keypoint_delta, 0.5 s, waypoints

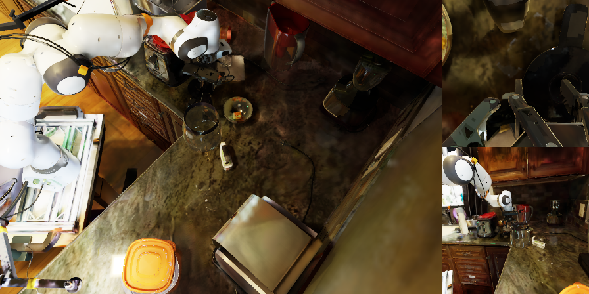R -51 1013 794, -2 100 -5, -94 0 35, 46. Camera 1446, 0 90 45, 100 0 0

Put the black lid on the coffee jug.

R425500472485500487504501504
